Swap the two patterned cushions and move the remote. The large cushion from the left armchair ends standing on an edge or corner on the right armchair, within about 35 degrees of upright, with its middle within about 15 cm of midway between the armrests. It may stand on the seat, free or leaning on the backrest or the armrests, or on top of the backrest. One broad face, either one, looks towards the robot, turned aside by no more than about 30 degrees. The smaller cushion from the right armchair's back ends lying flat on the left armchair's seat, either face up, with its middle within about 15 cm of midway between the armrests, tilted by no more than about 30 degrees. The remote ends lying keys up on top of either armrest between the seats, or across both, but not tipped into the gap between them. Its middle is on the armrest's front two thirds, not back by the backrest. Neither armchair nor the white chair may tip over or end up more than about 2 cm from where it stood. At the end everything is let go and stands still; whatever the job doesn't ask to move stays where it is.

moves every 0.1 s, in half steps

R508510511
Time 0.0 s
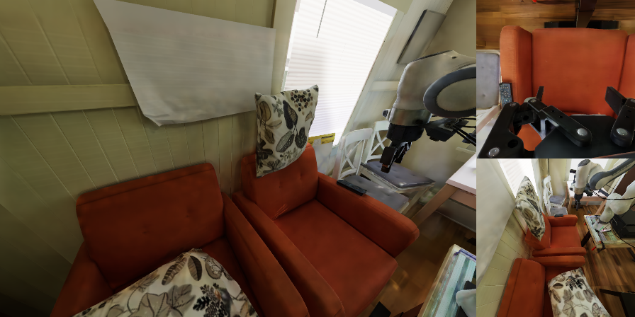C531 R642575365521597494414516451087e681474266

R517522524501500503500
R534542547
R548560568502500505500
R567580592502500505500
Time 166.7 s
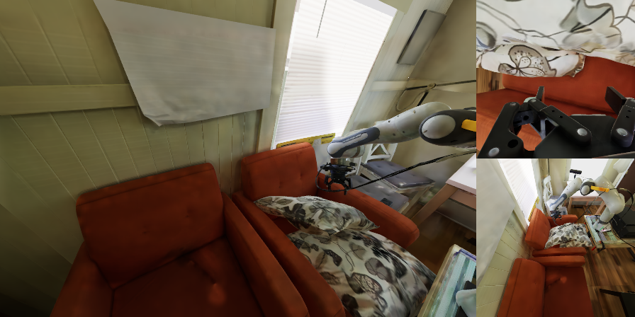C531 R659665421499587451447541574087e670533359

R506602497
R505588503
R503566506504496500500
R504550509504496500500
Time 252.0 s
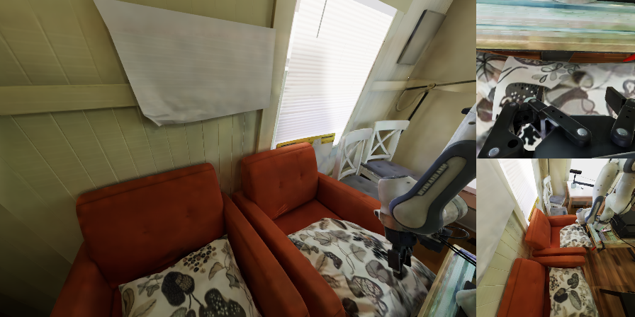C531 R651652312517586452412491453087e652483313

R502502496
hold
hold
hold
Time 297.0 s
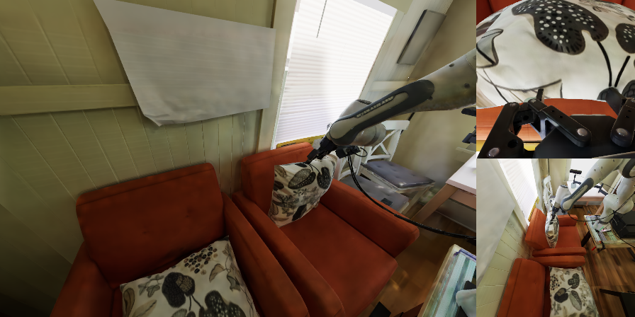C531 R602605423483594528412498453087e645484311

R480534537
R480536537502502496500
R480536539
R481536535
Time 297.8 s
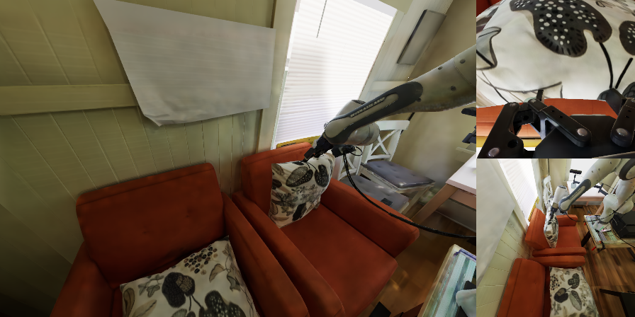C531 R600606428483594530412499453087e643486313

R481540535
R482540538
R481540540504502497500
R482540538
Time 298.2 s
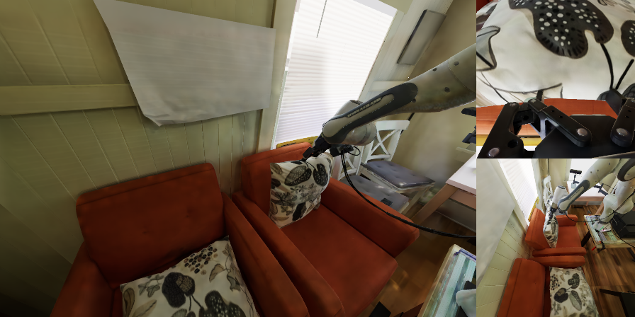C531 R599606429482594530412499453087e642487314

R482540538
R482540538504502497500
R481542540
R483540536505502498500
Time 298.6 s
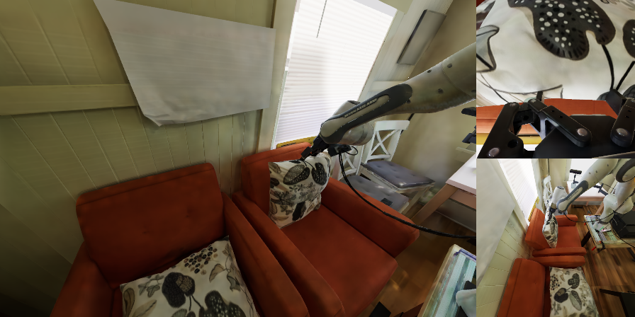C531 R598606432482593531412499453087e641489316

R485540533
R488538527
R490538524
R490534524
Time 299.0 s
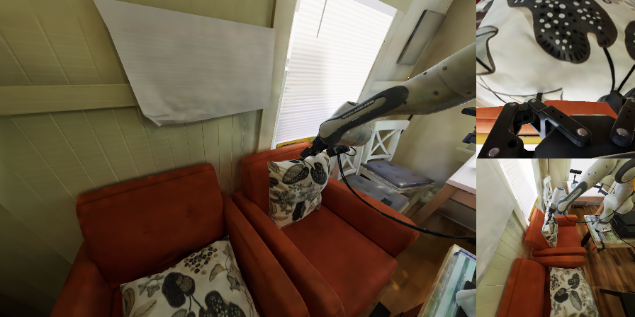C531 R597608433482593532412499453087e640490317

R490532524
R492530520
R496528516
R499520511
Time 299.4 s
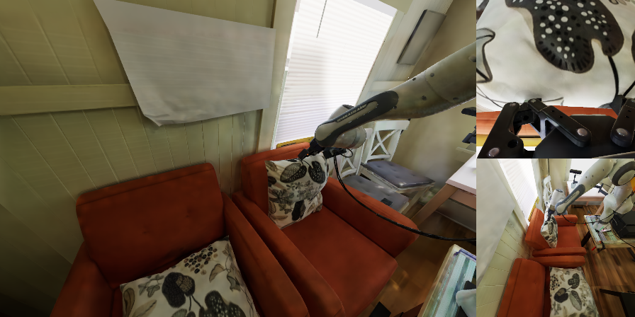C531 R596611435483593533412500453087e637492319

R500508504
hold
R500492496
R501490494
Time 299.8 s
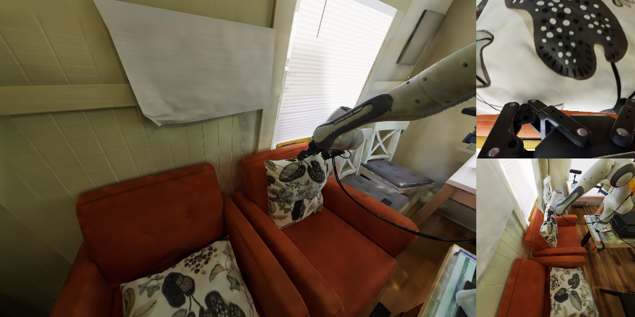C531 R596612436484593533411501453087e636494320

R501490494
R501492494
R501492494
R501492494
R502492492
R502492492
R502496492
R505498491
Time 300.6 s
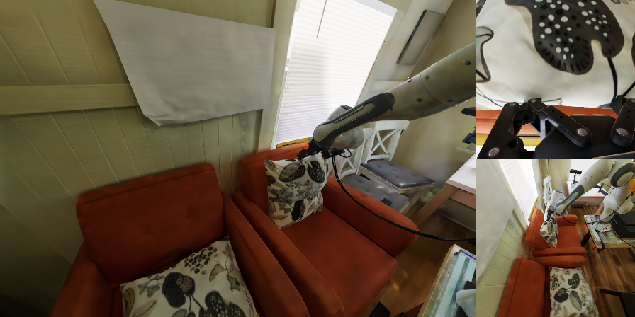C531 R595611437483593534411501453087e637493319

R505502491
R505504491
R504504493
R503502495
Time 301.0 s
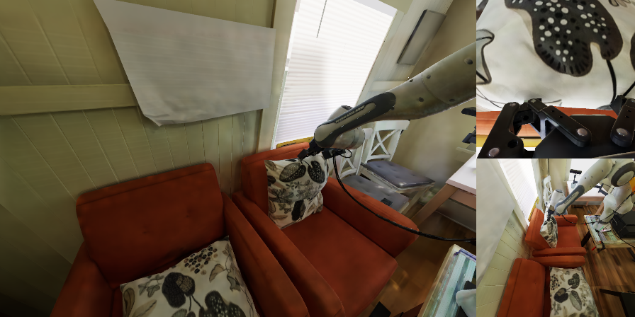C531 R596611436483593533411500454087e637493319

hold
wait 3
R506492489
R510484481
R523468460
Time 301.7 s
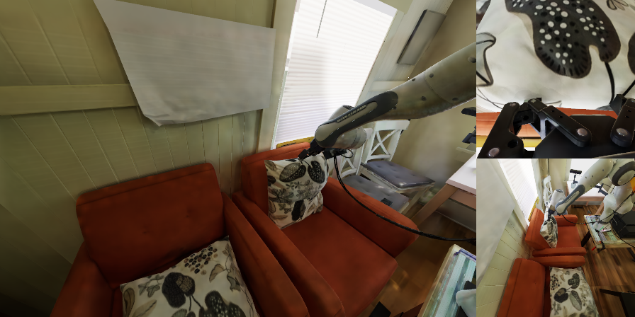C531 R596611435483593533411500454087e638492319

R533454445
R571448429498492495500
R604446419498486490500
R637476436495476484500
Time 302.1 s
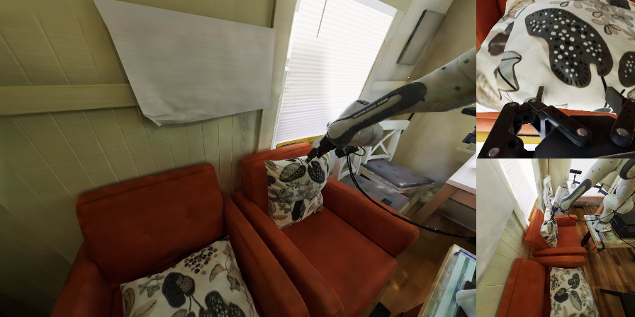C531 R607605427484593532413502450087e645485312

R656506457492466480500
R663532482491460477500
R667546504493458474500
R666552515494458472500
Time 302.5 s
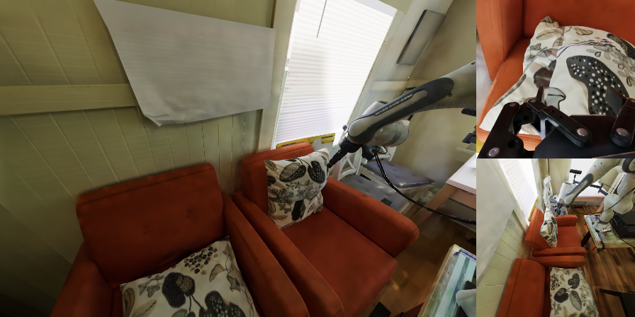C531 R632608422488596524425508434087e655481311

R662554519494458472500
R658558522495458470500
R660564527495458470500
R663570529494458468500
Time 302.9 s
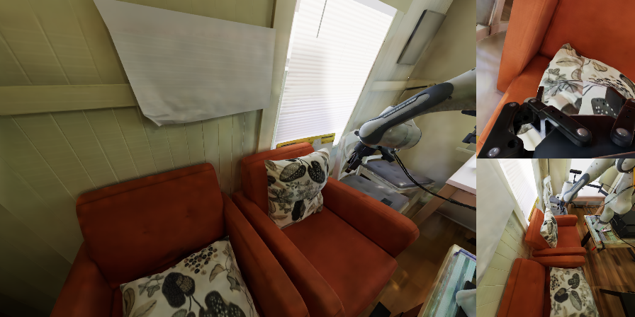C531 R656615421494598520443513419087e659482315

R666572533493458467500
R666572537494458465500
R666572544494458465500
R668572550494456465500
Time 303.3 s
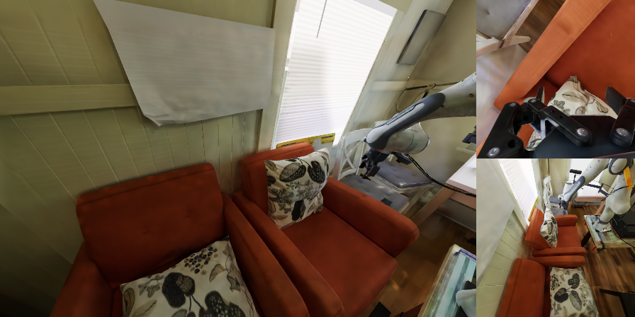C531 R680623421503599515464516408087e662486323

R669574552495454466500
R670578555494454465500
R673580554494454463500
R672582556494452463500
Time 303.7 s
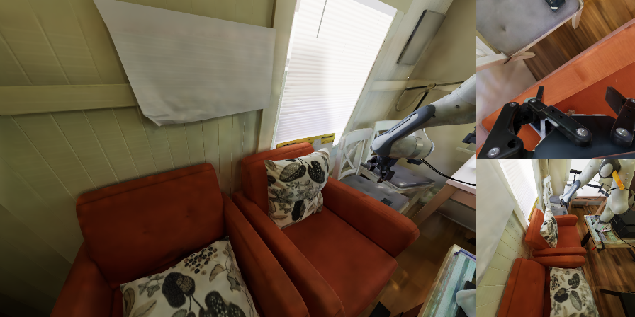C531 R704631424514598514489516402087e666493333

R671584558494452463500
R669586557494450465500
R670588560494450465500
R668590559494450465500
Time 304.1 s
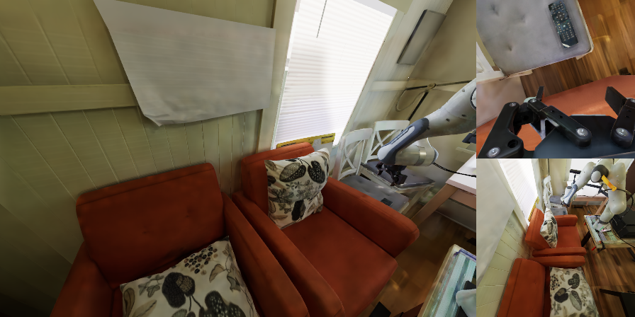C531 R729640428526595515516512402087e673503343

R668594559493450467500
R657610558493454469500
R648624557494458472500
R628648553496466478500
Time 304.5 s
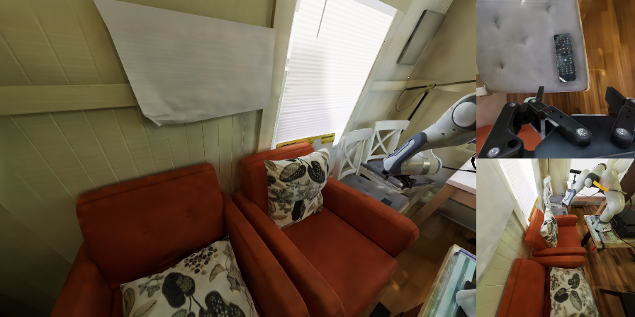C531 R752652432535592518537504407087e683516351

R609668550499474481500
R582672545500482487500
R562670541503488490500
R543648538504490493500
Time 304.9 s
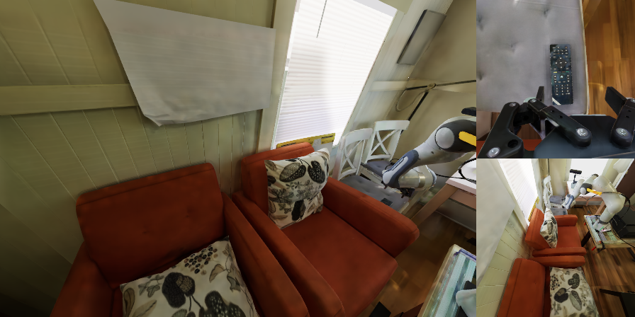C531 R764672434538591518544500410087e691536357

R533626536503492495500
R524596531504494497500
R519574528504496497500
R513552523
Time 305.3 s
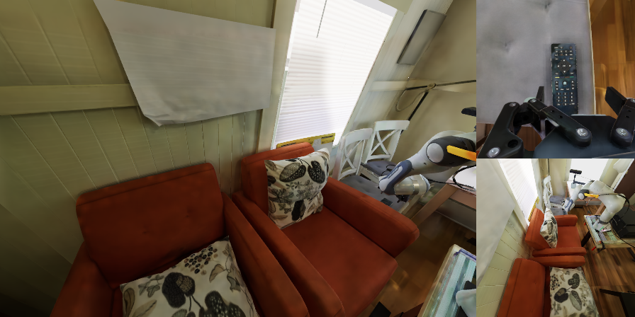C531 R767683437539590520545500411087e695548359

R510538516
R503532511
R501530507
R502532505
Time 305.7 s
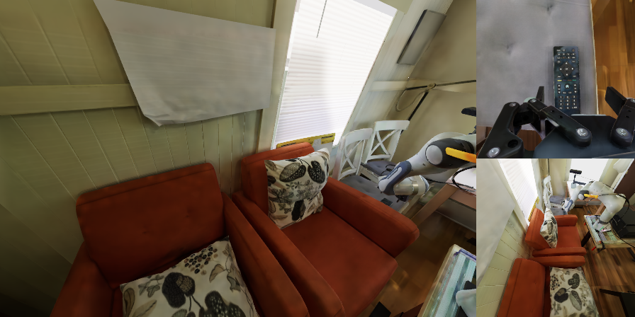C531 R768684438539590521546500411087e695550359

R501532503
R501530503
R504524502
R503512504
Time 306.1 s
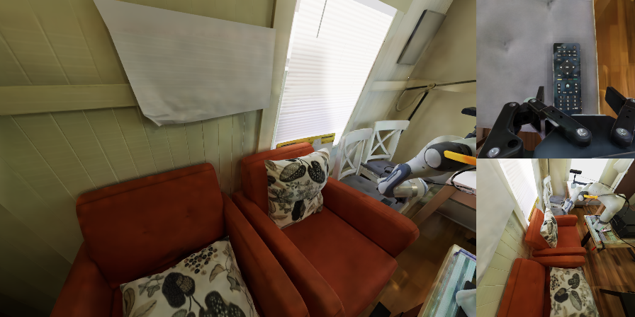C531 R768688438539590520547500412087e696553358

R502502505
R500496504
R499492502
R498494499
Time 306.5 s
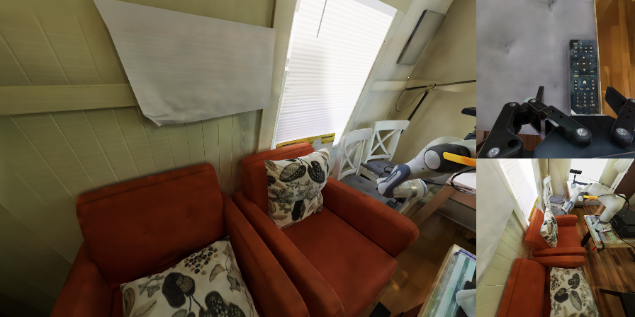C531 R768688439539590521546500411087e697554358

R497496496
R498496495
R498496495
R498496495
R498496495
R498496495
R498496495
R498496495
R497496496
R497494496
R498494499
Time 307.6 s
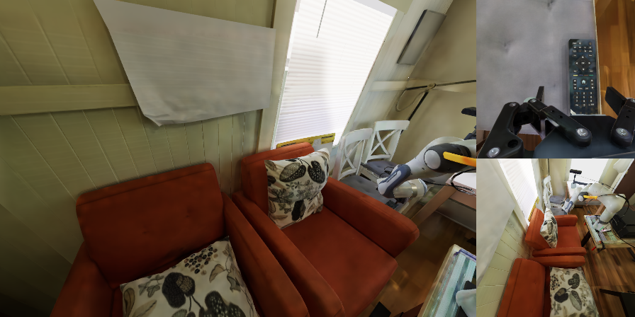C531 R768688439539590521546500411087e697554358

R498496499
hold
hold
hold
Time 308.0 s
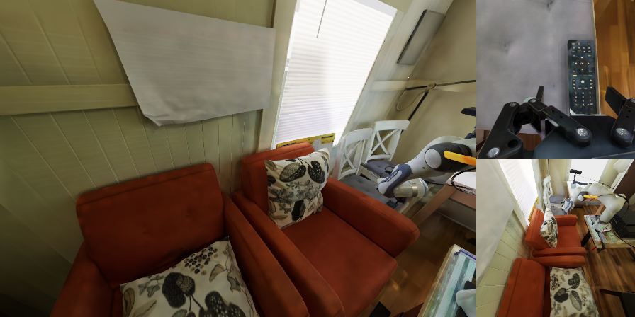C531 R768688438539590521546500411087e697553358

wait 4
R511512497
R523524491
R539540486
R555558481
R558578488
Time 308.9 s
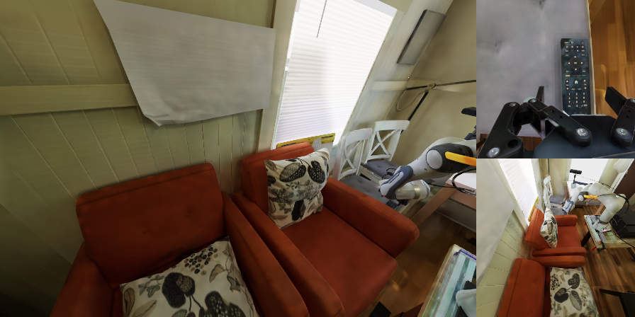C531 R771691435539590519545499411087e699556357

R559590499
R548592512503494499500
R536590521504494497500
R525576525503494499500
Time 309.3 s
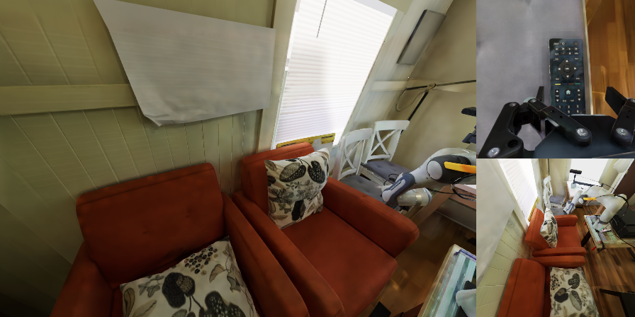C531 R777701433539590520545500411087e704566355

R519564524
R516550522
R513538518
R512530515500496500460
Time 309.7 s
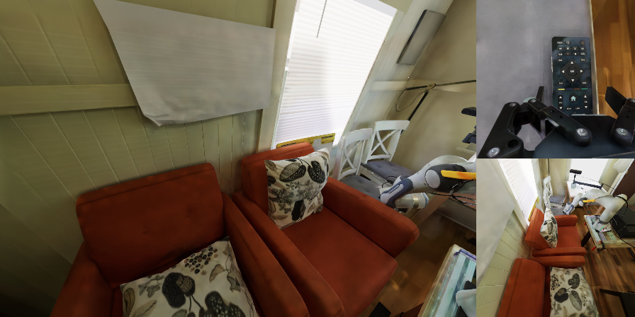C531 R778705435539590520545500411087e705573353

R508524511500496500460
R507522508500498500460
R506520505500498500460
R507520504500498500460
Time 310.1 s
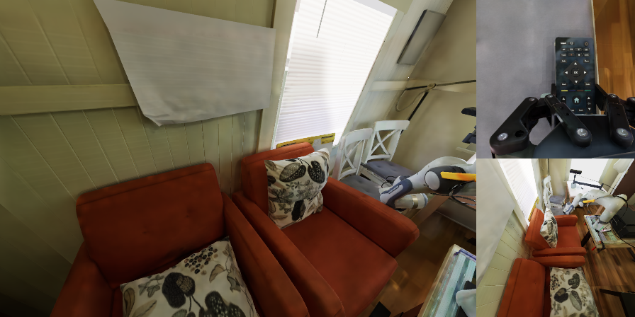C531 R778706435539590521546500411055e705575352

R506518505500498500460
R506516505500498500460
R503514506500498500460
R503514506
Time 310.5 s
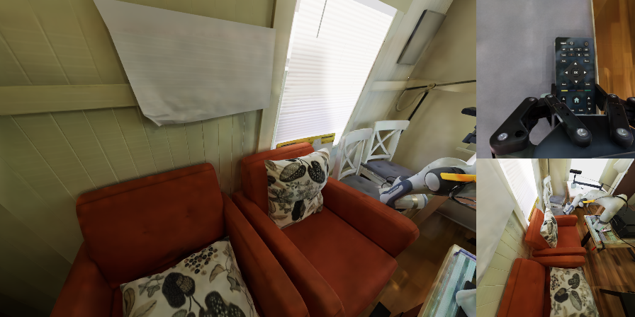C531 R779707435539590520545500411055e706575352

R503512506
R503512506
R503512506
R503512506
R503512506
R502512505
R502512505
R502512505
R502512505
R502512505
R502512505
R502504505
R501494507
R499472506
R496448507
R494426508
R489408508
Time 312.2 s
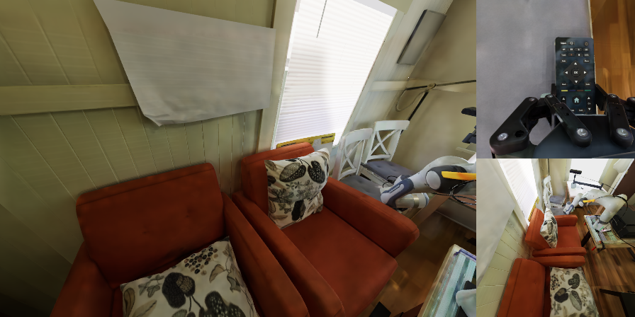C531 R780704435539590520545500411055e706573353

R485400512
R480400512
R479420509
R481440506
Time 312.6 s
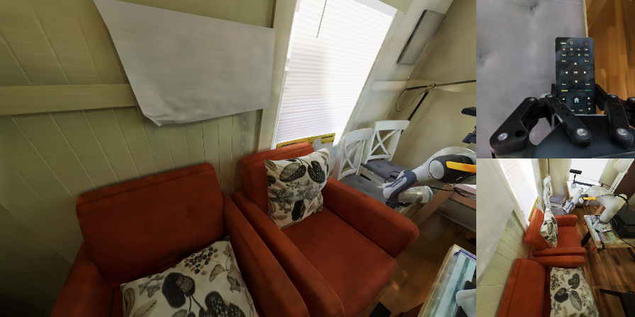C531 R779696436539590520545500411055e705564355

R486458506
R489466508
R492468511
R493466514504496497490
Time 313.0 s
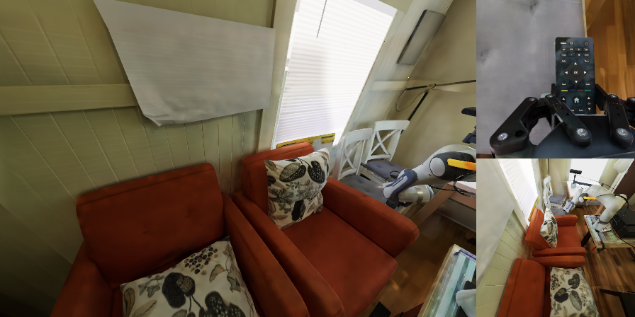C531 R778694435539590520545500411055e704561355

R493468512
R494476508
R497486501
R501496498
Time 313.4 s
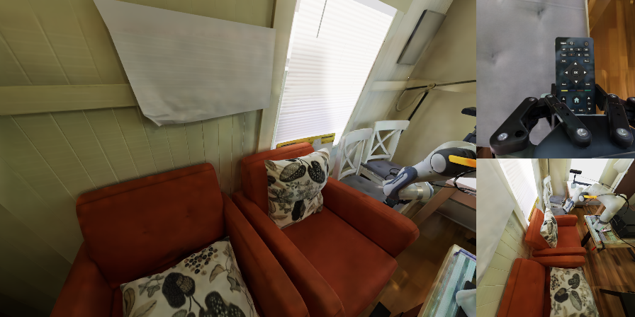C531 R777690437539590521546501411055e703558356

R505502496
R505506498
R506504501
R505504503
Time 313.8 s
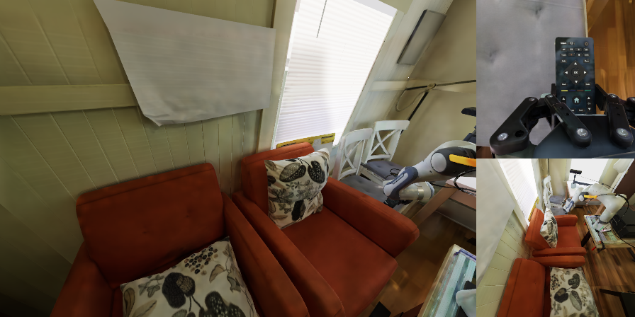C531 R777690436539590520546500411055e703557356

R504504505
R502504505
R502504505
R502504505
R502504505
R502504505
R502504505
R502504505
R503504504
R503504504
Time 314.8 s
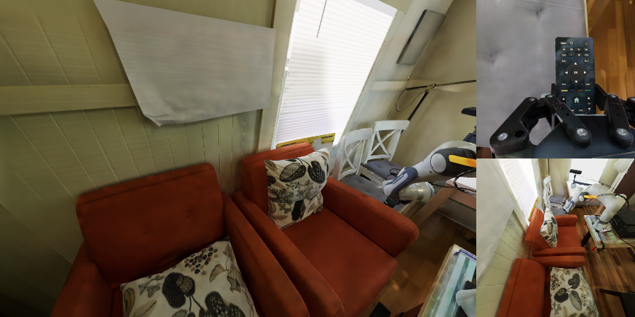C531 R777691437539590521547500411055e703558356

hold
hold
hold
hold
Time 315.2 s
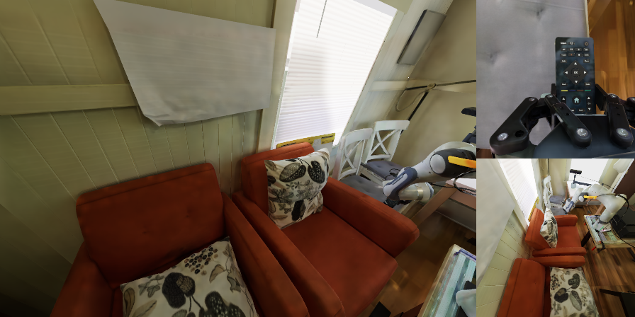C531 R778691437540589521547500412055e703558356

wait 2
R496480495499504502490
R492460494499506502490
R486424493499512502490
R477388488499516502490
R460350477498524504490
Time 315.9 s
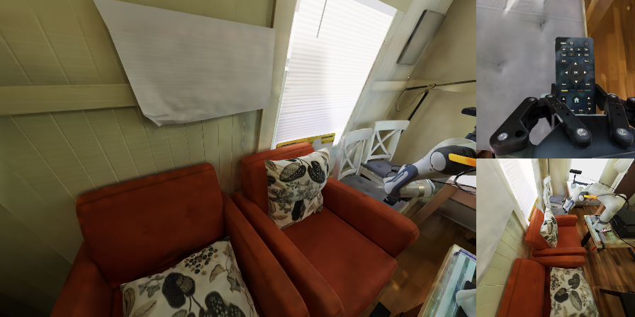C531 R779683440542588522544501410055e701553357

R447324463497528505490
R424318442494536508490
R407320424494540511490
R379344403494546511490
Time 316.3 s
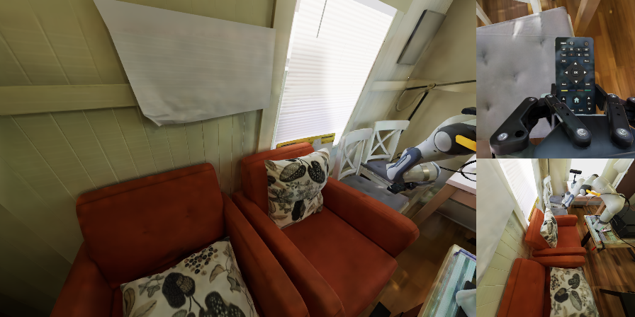C531 R773658439546587516532501405055e689533357

R358366387496548512490
R339404373496550512490
R328430362496550512490
R324458358497550510490e355404433
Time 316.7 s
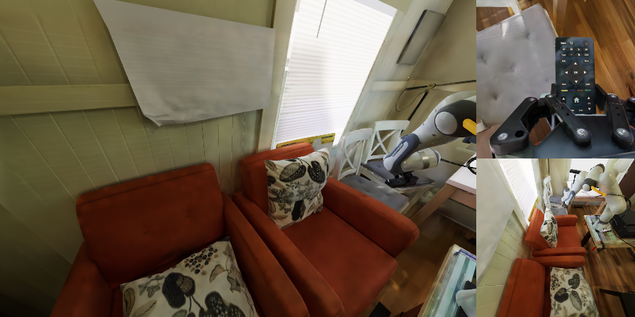C531 R754643428548588506509501400055e669515351

R327474357497550510490e364420428
R328482358498548508490
R331486362500548509490
R333486363499548511490
